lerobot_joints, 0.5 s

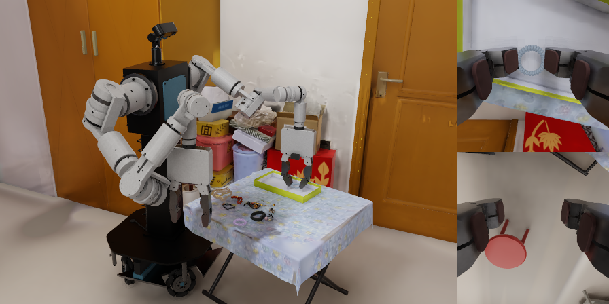R joints 152 -62 64 99 -117 139 -50, 353 -440 111, 0 -1 -100, 100 4 0, 101. L joints -150 -99 144 -57 -42 101 46, 611 182 24, 1 -1 -100, -99 13 -1, 38. Camera 946 -1676 873, -32 88 -34, 94 34 0
{"right_j1.pos": 151.8, "right_j2.pos": -61.9, "right_j3.pos": 63.6, "right_j4.pos": 98.9, "right_j5.pos": -117.3, "right_j6.pos": 138.8, "right_j7.pos": -50.1, "right_grip.pos": 100, "left_j1.pos": -149.7, "left_j2.pos": -98.6, "left_j3.pos": 144.5, "left_j4.pos": -56.9, "left_j5.pos": -42.3, "left_j6.pos": 101.1, "left_j7.pos": 45.5, "left_grip.pos": 37}

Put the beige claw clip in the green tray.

{"right_j1.pos": 151.8, "right_j2.pos": -61.9, "right_j3.pos": 63.6, "right_j4.pos": 98.9, "right_j5.pos": -117.3, "right_j6.pos": 138.8, "right_j7.pos": -50.1, "right_grip.pos": 100, "left_j1.pos": -149.5, "left_j2.pos": -98.5, "left_j3.pos": 144.6, "left_j4.pos": -57.0, "left_j5.pos": -42.2, "left_j6.pos": 101.0, "left_j7.pos": 46.0, "left_grip.pos": 67}
